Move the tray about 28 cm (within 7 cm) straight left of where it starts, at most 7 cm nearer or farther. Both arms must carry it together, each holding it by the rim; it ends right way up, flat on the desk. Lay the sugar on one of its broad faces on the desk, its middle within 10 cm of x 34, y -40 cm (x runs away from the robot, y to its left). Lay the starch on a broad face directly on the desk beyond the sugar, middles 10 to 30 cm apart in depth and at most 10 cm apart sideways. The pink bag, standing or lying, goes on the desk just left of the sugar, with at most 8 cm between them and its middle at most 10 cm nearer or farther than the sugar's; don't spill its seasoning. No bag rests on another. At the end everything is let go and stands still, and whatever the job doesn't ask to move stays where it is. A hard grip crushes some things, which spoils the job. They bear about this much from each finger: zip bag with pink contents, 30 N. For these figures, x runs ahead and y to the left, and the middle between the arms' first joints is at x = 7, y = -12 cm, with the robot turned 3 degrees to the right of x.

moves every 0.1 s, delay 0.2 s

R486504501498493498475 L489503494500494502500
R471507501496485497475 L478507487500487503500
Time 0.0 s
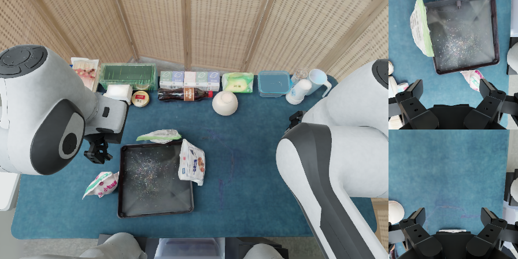C569 R566636287503600500498500400085e559552169 L445640294501600498491498400085e434552177

R471507501496486497479 L478507487500487503500
R464510501494482496489 L471510481500485504500
R462512502493480496500 L468512476500482505500
R471510502493483497500 L474511479499485505500
R467511503493482496500 L471512476499484505500
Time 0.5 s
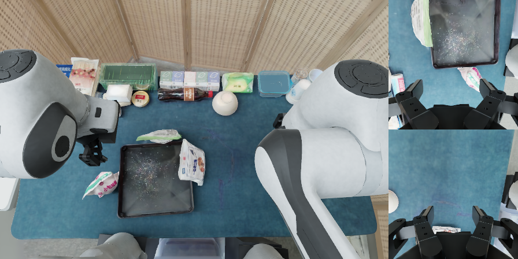C569 R554639287508600498516497401060e560551171 L437641291499600498507498400085e436554175

R464511504492480496500 L469513475499482506500
R471509504493483496500 L475511478499485505500
R467510504492481496500 L472512476499484506500
R465511504492479495500 L470512474499482506500
R473509504493483496500 L475510478499485505500
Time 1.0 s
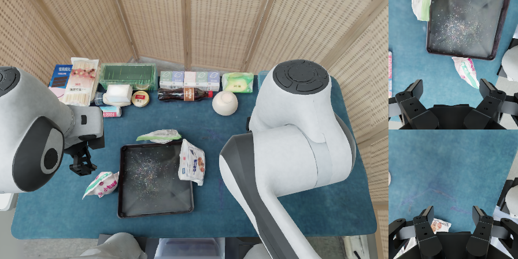C569 R543642288512599495535491407060e560549177 L428644286496600497524498403085e440556171

R469510504492482495500 L472511476499484506500
R466511505492479494500 L470512474499482506500
R473509505493483495500 L476511478499485505500
R468510505493481494500 L473512476499484506500
R465511505492479494500 L471512475499482506500
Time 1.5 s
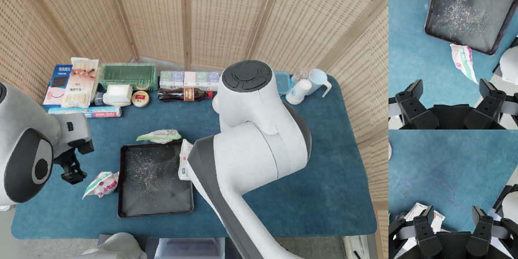C569 R529645288518598492555483419060e559546186 L418647280492600495545499410085e446558168

R472509505493483495500 L476511479499485505500
R468510505493482494500 L484508484500490504500
R465511506492479494500 L492506490500495503500
R472509506493483494500 L496504493500497503500
R467511506493481494500 L498504495
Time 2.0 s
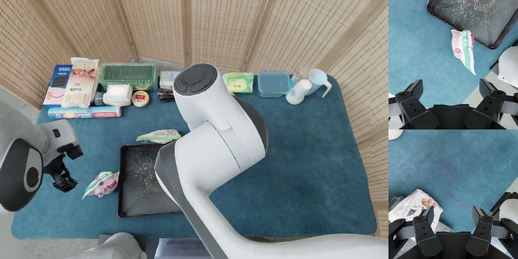C569 R518648288525596491569476432060e557545195 L412649275490599493556500417085e450560167

R464512507492479494500 L498504495
R472510506493483495500 L499504495
R467512506493482494500 L499503497
R465515507492479493500 L499501498
R472512507494483494500
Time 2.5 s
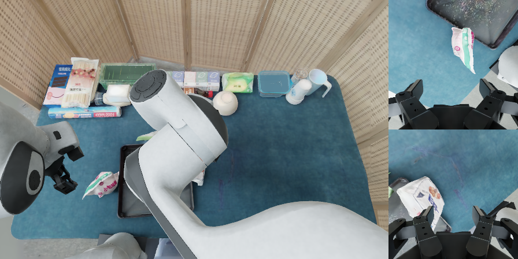C569 R505651289532594492582468452060e552545206 L411650274488599492557501418085e450560166

R471516506493483495500
R474518506493483495500
R476518506494483495500
R483514506495488495500
R485514505496489496500 Le494499500
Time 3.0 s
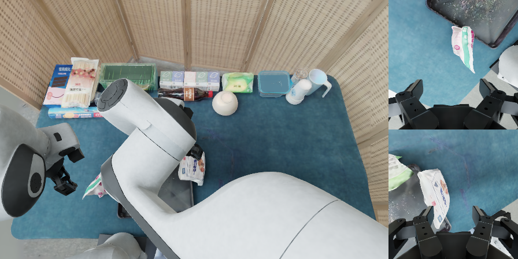C569 R495655289538592493588462470060e548546215 L411650274487599492558501418085e451561165

R488513505496490496500 Le494499500
R489512505496490496500
R490511504496491496500 L501501502
R491511504497492497500 L502501502
R491510504497493497500 L502501502
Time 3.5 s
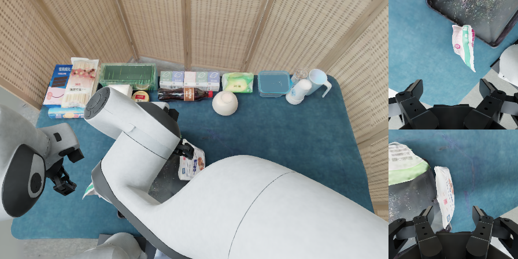C569 R491660290541591495589459481060e545548221 L410650274486599492557502418085e450561165

R492510504497493497500 L502501501
R492509504498493497500 L502501501
R494508504498494497500
R496506504498495497500
R497504503499497498500
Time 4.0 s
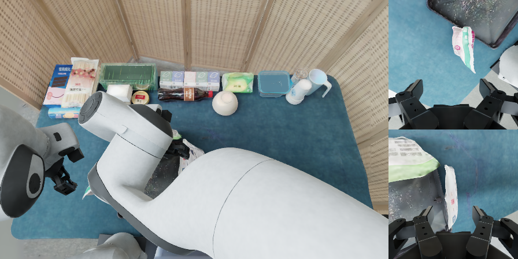C569 R488662290542590495590457487060e543549224 L411650274487599493557502418085e449561165

R499503503499497498500
R499502503499498498500
R500502503499498498500
R499502503
R499502502
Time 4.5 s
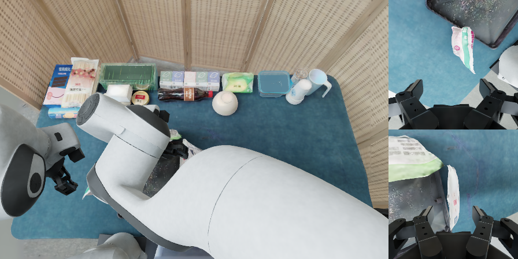C569 R488663290543590496589456489060e542550226 L411651274487599492557501418085e449561165

hold
hold
hold
hold
hold
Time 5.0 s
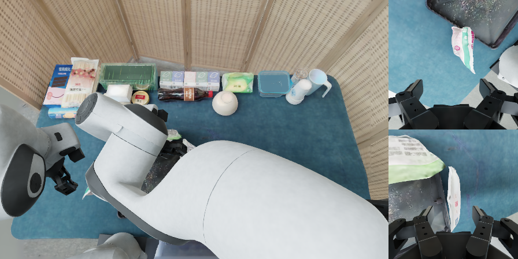C569 R487663291544590495589455490060e542550227 L411651274487599493557501418085e449561165

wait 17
R508514498
R514527497
R518535497
R514532499
R511530500
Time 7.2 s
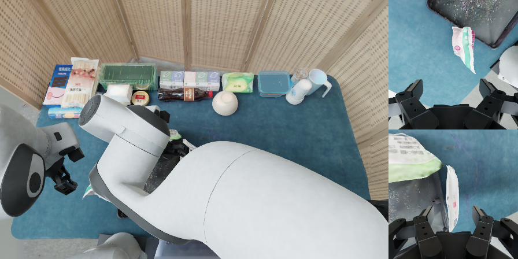C569 R490667290545589495589455491060e542550227 L411650274487599493557501418085e449561165

R507527502
R506526503
R505524503
R503522503502501502500
R502520504502501502500
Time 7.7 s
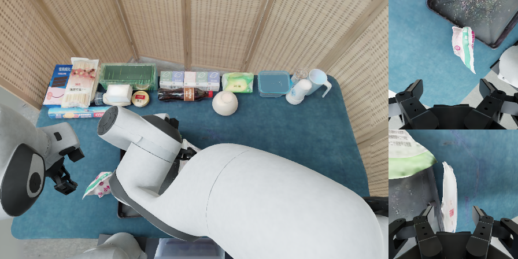C569 R496675289546589495589454492060e542550228 L411650274487599493557501418085e449561165

R501518504502502502500
R501518504502502502500
R501518504501502502500
R501517504501502502500
R499514504501502502500
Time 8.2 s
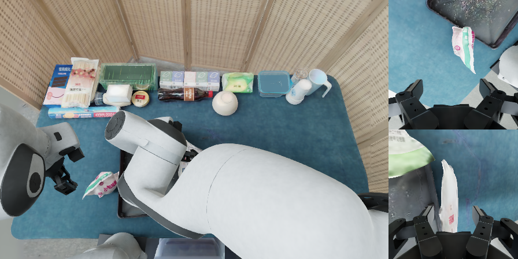C569 R497679289545589496589454493060e542551229 L411650274487599493557501418085e449561165

R498512504502502502500
R497510505502502502500
R497509505502502502500
R497509504502503502500
R497508504501503502500
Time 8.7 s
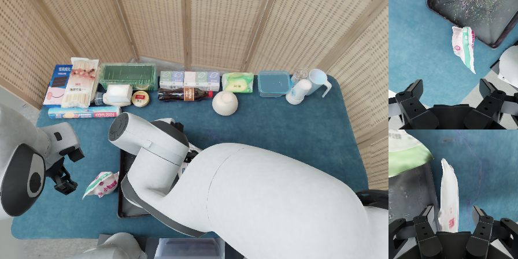C569 R498680289545589496589455493060e542551230 L411650274487599493557501418085e449561165

R498508503
R498506502
R497503501
R497501500
R497499500
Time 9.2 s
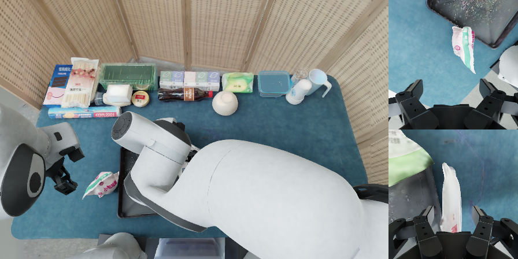C569 R498683290544590495589456490060e542551231 L411650274487599493557501418085e449561165

R498498501
R499498502
R500498502
R500498501
hold
